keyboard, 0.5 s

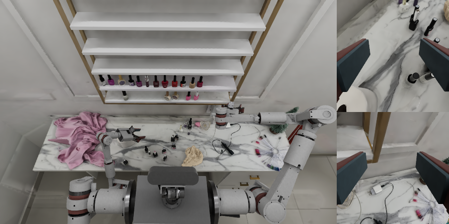R 398 893 640, 49 49 72, 87 -30 -39, 59. L -177 1151 582, 61 68 40, 54 0 -84, 59. Camera 1359, 1 83 55, 100 -1 0

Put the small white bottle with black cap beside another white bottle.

L> d13 f60 s67 i4 e11 l8
